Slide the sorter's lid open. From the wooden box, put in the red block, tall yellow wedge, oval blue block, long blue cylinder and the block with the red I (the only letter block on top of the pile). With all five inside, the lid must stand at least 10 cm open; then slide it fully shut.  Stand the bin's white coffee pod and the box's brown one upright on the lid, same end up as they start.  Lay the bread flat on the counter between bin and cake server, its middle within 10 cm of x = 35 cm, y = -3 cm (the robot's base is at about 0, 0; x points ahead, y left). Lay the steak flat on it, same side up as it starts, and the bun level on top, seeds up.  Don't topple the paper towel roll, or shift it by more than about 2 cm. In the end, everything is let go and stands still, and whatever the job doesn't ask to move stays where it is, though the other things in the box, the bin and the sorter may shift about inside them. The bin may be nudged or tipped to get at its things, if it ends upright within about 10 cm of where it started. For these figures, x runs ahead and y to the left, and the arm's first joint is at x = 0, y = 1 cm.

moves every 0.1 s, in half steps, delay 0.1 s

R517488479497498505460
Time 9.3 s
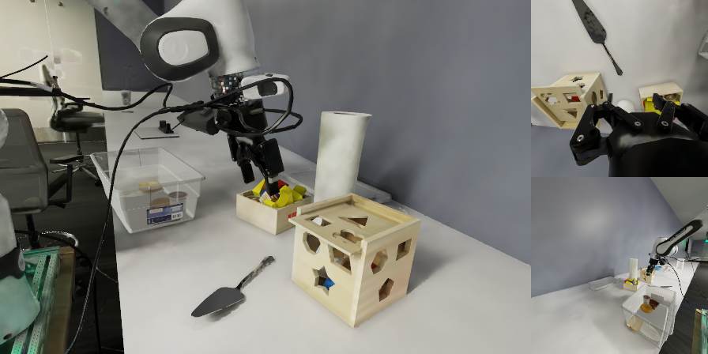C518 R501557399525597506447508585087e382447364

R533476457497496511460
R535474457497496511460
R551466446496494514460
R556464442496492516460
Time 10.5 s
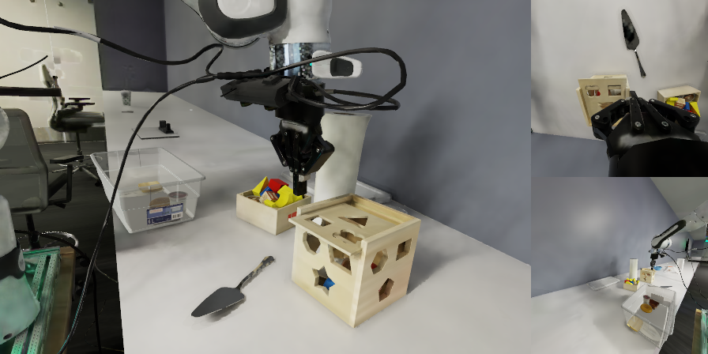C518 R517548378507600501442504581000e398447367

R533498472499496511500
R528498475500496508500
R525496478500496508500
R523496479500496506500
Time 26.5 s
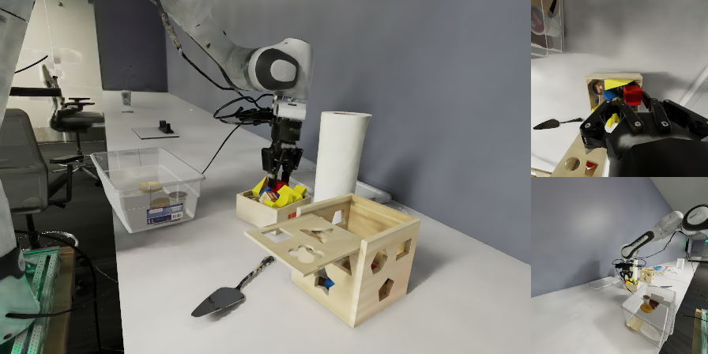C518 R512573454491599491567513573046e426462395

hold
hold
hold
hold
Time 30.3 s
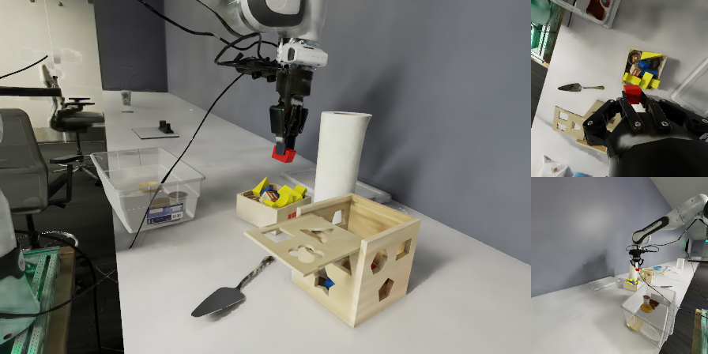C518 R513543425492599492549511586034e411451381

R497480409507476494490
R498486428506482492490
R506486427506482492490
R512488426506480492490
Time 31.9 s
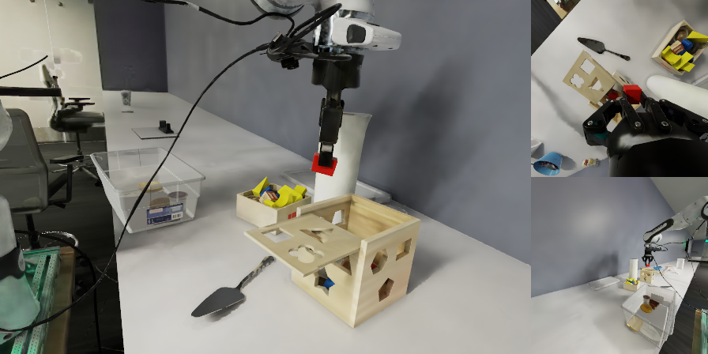C518 R528537386497600498517503599034e412451373

R578508440503480495490
R575524443503482495490
R565538450503484495490
R547564468501488496490
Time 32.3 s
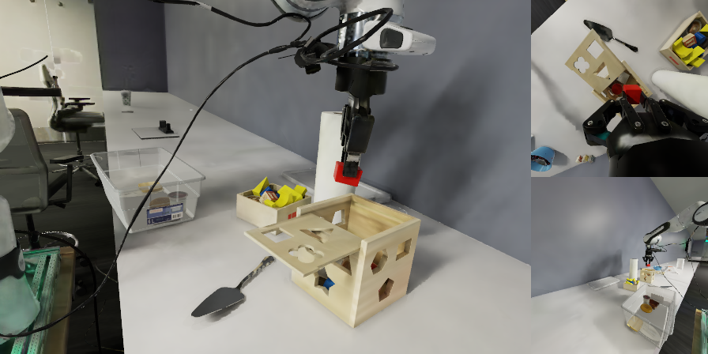C518 R536539378497600499509501600034e419454373

R534582482500492494490
R524592491500494494490
R515572494500496494490
R507572494
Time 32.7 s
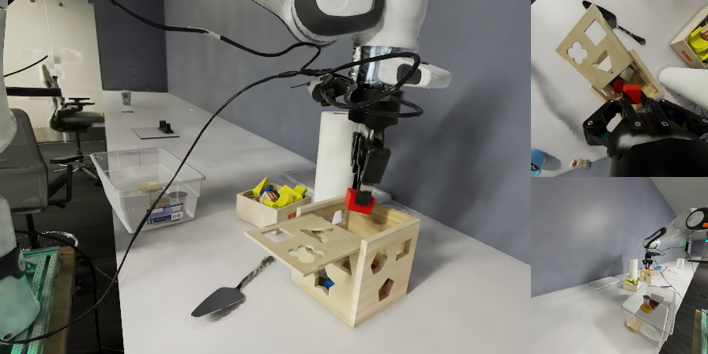C518 R541550376497600499505501600034e425457374

R505566494
R502564493
R500560494
R500550494
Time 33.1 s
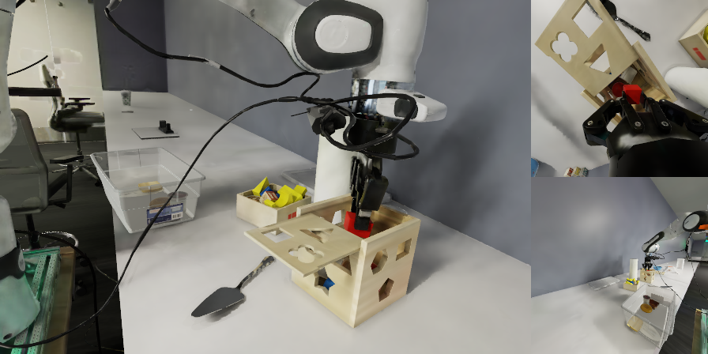C518 R542560375497600499505501600034e428458375

R500542494
R501532496
R501526496
R501524496
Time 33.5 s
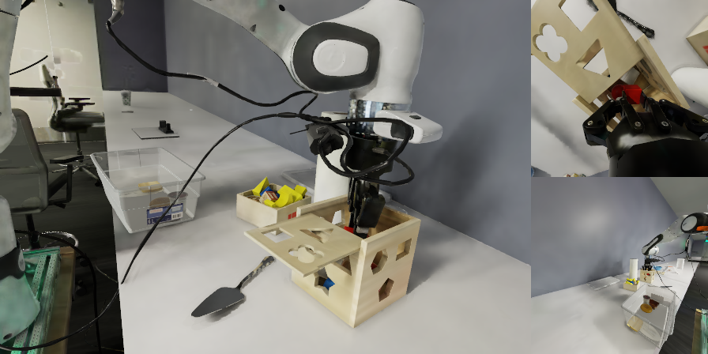C518 R542566375497600499505501600034e430460376

R501522496
R501522496
R501522496
R499516496
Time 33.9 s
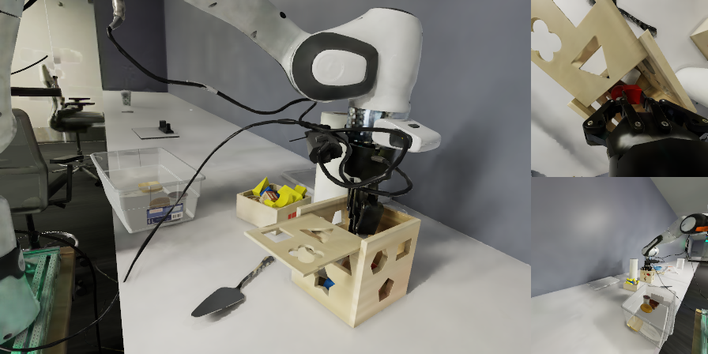C518 R542569375497600499505501600034e431460376

R499512496
R499508496
R499508496
R499508496
R499508496
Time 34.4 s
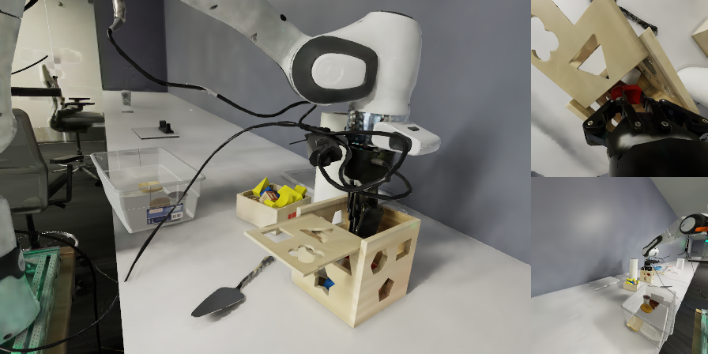C518 R542570375498600499505501600034e431460376

R494508495
R491508496
R488508495
R486508496
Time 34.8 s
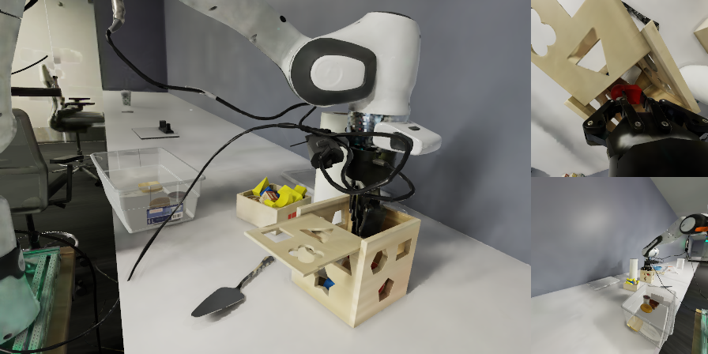C518 R543570375500600499504501600034e431460376

R486508496
R486508496501500502514
R486508496501500502507
R486508496501500502507
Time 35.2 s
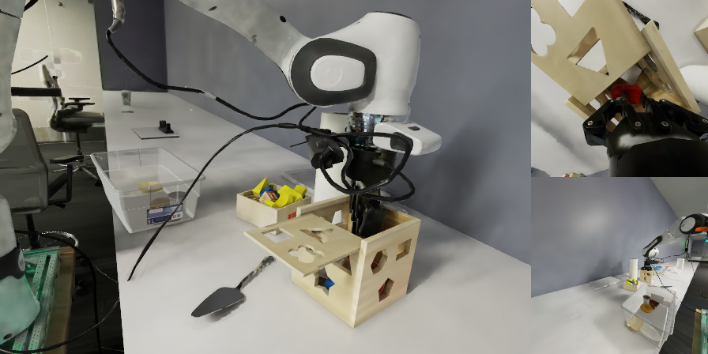C518 R543570375500600499504501600034e431460376

R491504498
R499494502
R504488505
R503488503
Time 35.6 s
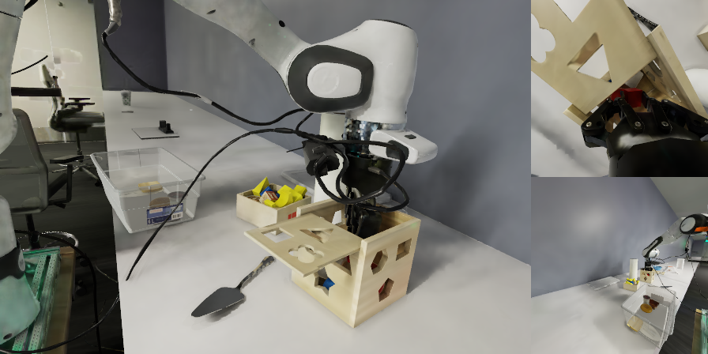C518 R541573374499600499505501600041e431460375

R502490501
R502492499
hold
hold
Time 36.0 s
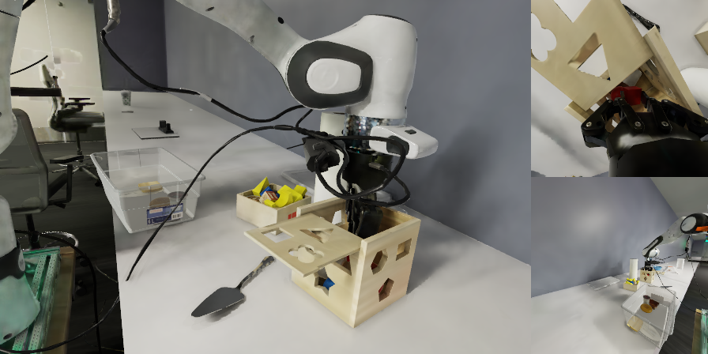C518 R542571375500600500504500600041e431460375

R499466498
R498430499
R498384499
R498350499
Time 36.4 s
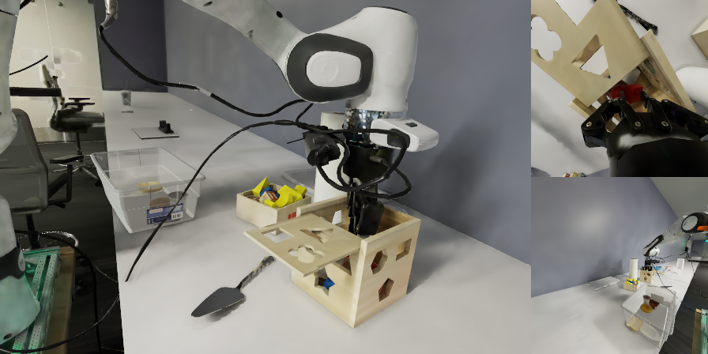C518 R542567375501600500504500600041e429459375

R492364502497496503500
R485392506497494503500
R470442525495486504500
R457478546493478504500
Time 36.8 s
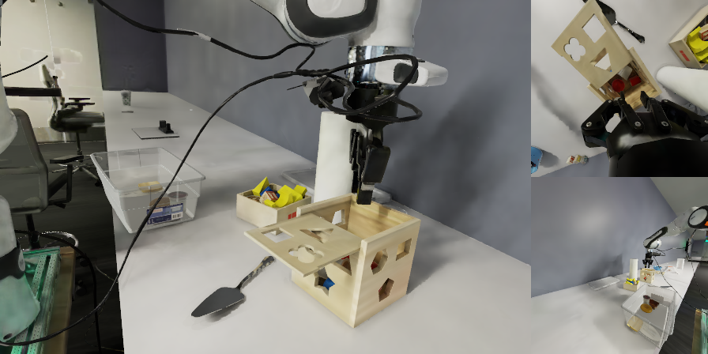C518 R541547377502600502502498600041e422455373

R445506562493472504500
R433518571493468504500
R429522570495466504500
R445516549496474501500
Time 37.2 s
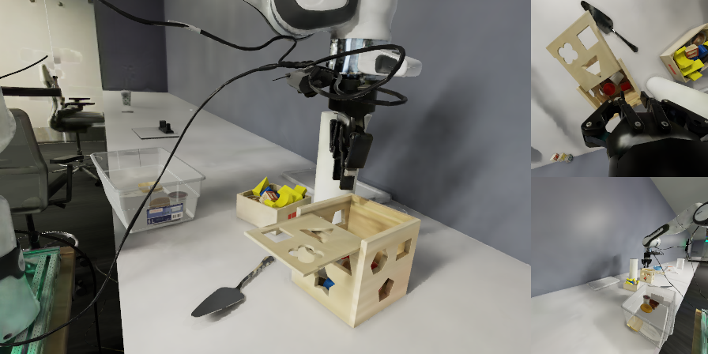C518 R534546386500600501489499599041e418453374

R447516548496474499500
R450516552497472497500
R445518562497468497500
R454514551497476497500
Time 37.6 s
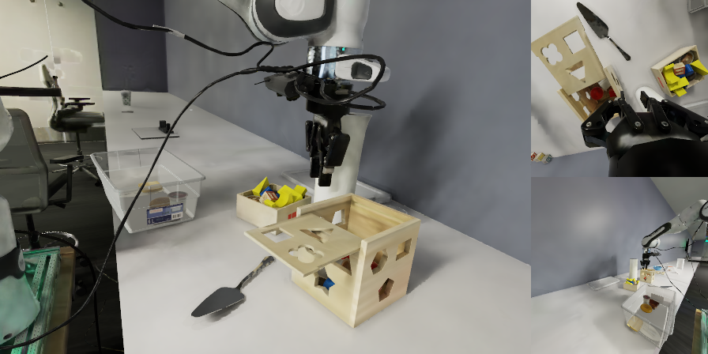C518 R526548396499600501475499597041e413451375

R457514554495474497500
R459516560495472497500
R457518568497468497500
R466516556497474497500
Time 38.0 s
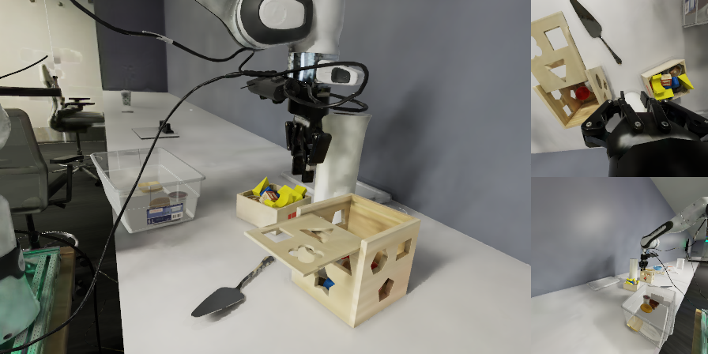C518 R519550406499600501462499592041e409450375

R469516559497474497500
R472516562497472497500
R471518573497468497500
R478514560498474499500
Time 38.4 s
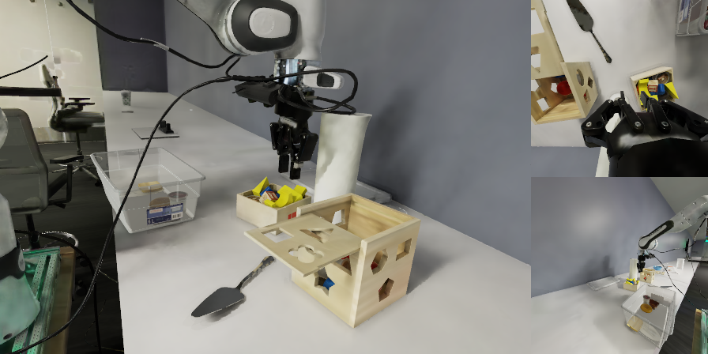C518 R514553416499600501449499586041e407450376

R481516564496474499500
R486516567497472497500
R487522579497468497500
R494522564497474497500
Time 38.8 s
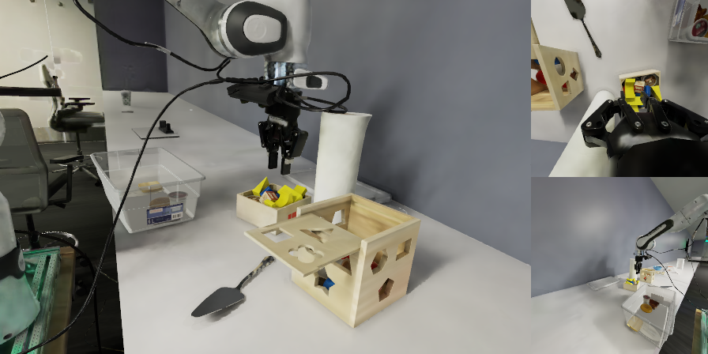C518 R509554427499600501437499578041e407450378

R494528566496474499500
R495532570496472499500
R495532576496470499500
R501528570496474499500
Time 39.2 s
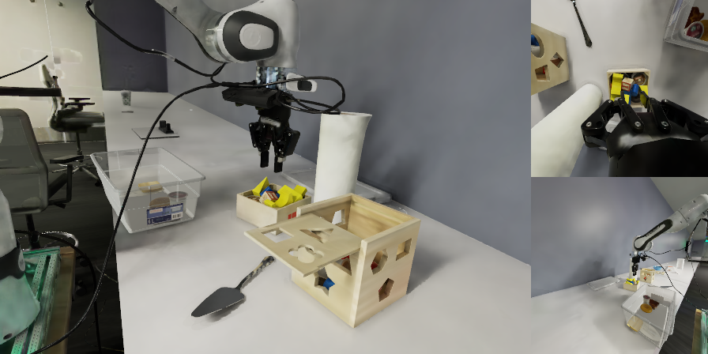C518 R506556436500600501428499570041e407450380

R504528563498478499500
R509526552498480499500
R511526545498484499500
R511524538498486499500
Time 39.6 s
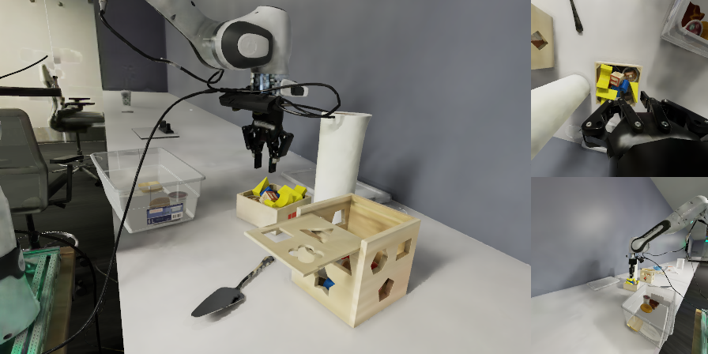C518 R502560446499600501420499560041e409451383

R512522534497488497500
R515520529497490497500
R514518527496490499500
R514518525496490499500
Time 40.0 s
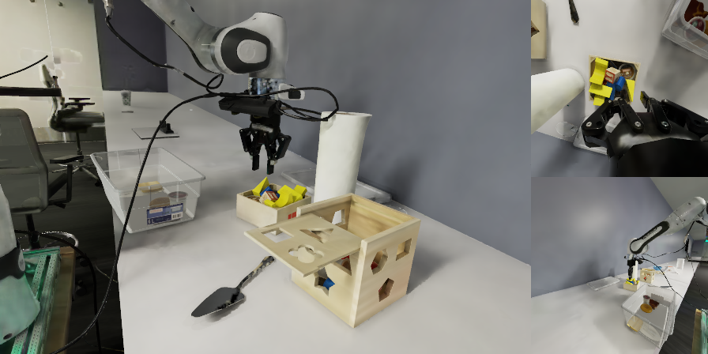C518 R501562450500600501417499555041e410452385

R514516527498492499500
R514516527498492499500
R516514520498494499500
R517510516
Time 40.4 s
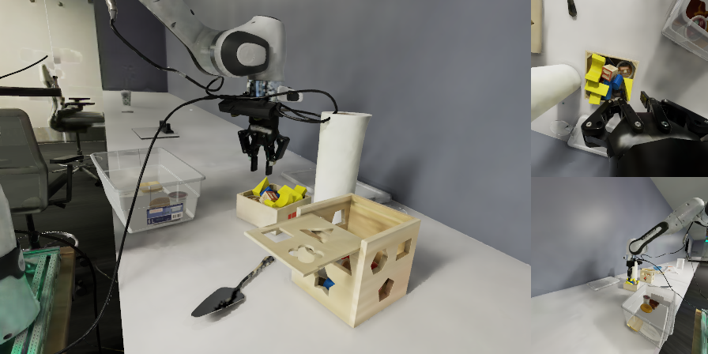C518 R500563452499600501415499552041e411452385

R518508513
R520508513
R520508511
R518508512
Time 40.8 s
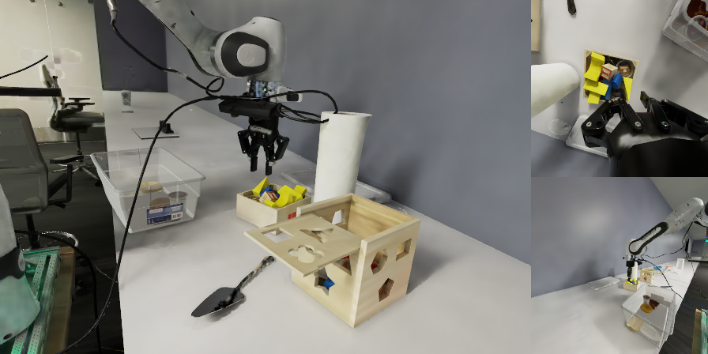C518 R500564452499600501414499551041e412452386

R517508510
R512506507
R509504502
R504500499
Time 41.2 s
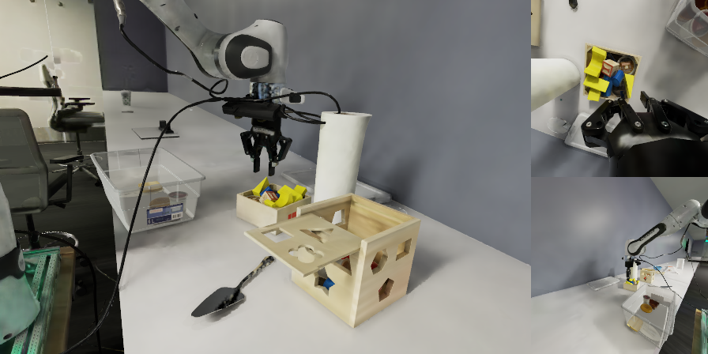C518 R502565454500600500413500550041e413453387

R499498496
R497496497
R495496497
R495496497
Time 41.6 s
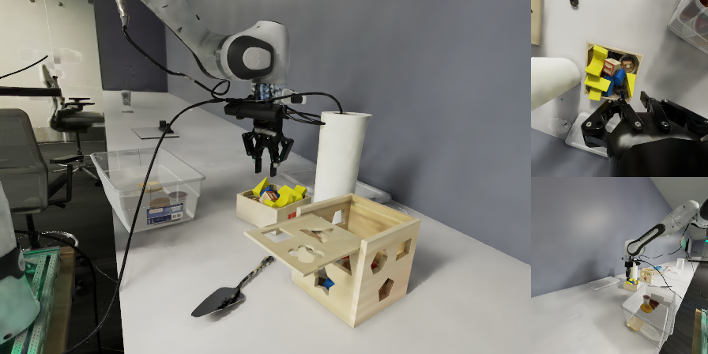C518 R503565454500600500414500550041e414454388

R495496497
R495496497
R495496497
R495496497
R495496497
R495496497
R494498495
R494500495
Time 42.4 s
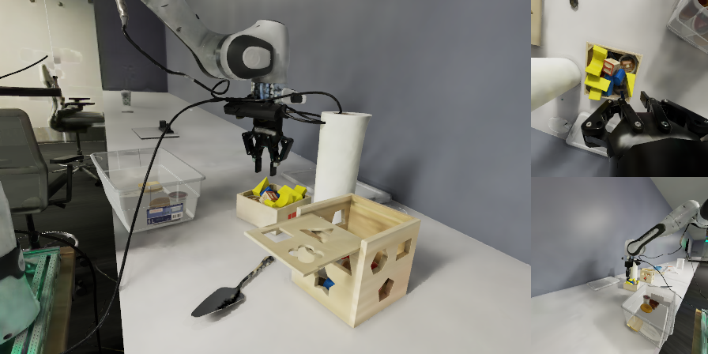C518 R503565454500600500414500551041e414454388

R497500497
R497502497
R497502497
hold
R499510496500500500487
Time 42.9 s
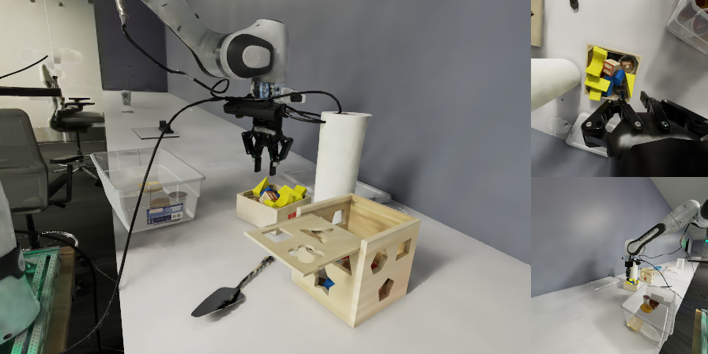C518 R502565454500600500414500551041e414453388

R501518498499500498487
R501526498499500498490
R504530499
R507530504
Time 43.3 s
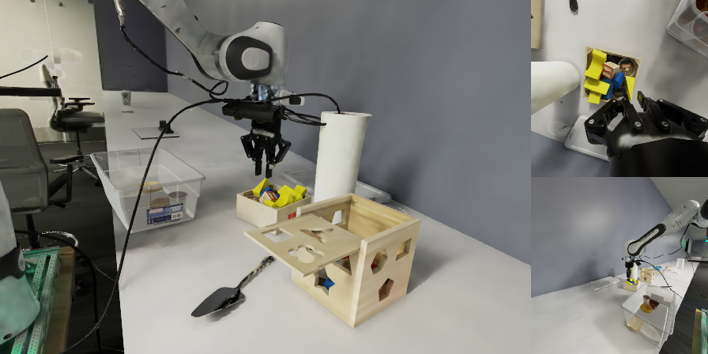C518 R501566453499600498414500551028e414453388

R510530505
R512530507
R513532509
R513532511
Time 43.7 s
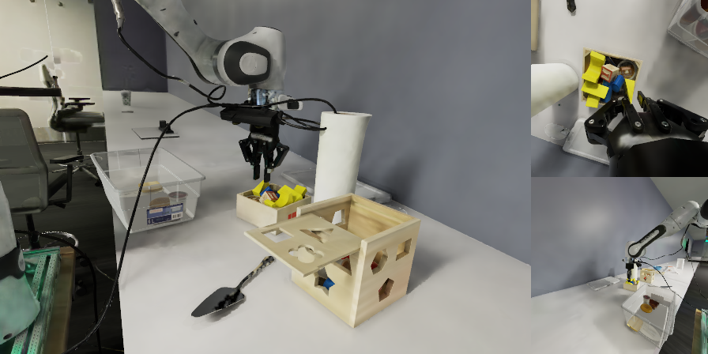C518 R500569452499600498414500551028e414454388

R515528510
R515522510
R515518510
R515514510
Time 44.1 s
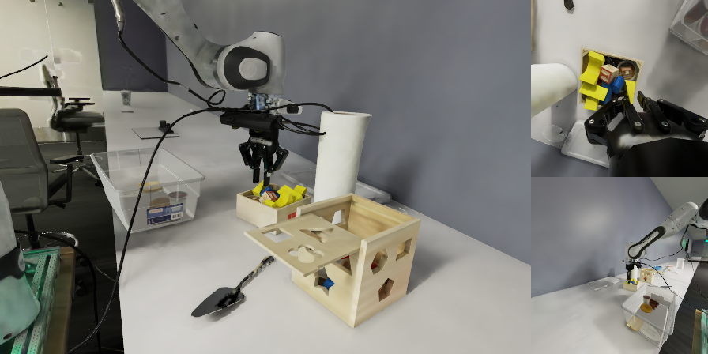C518 R500571452499600498414500551028e415454388

R515514510
R513512509
R508510506
R506504505
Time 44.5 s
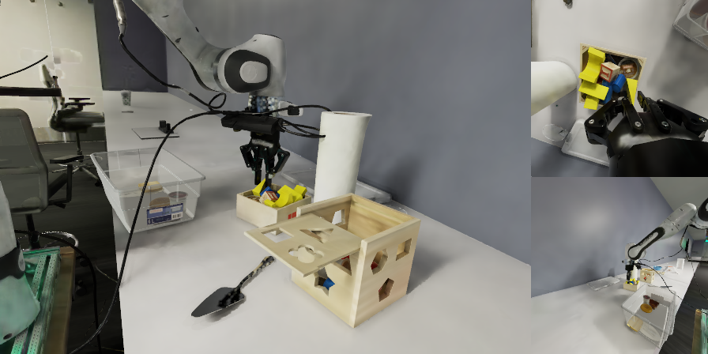C518 R501572453500600499414501551028e415454389

R505500503
R502496501
R502494501
R502496501
R502496501
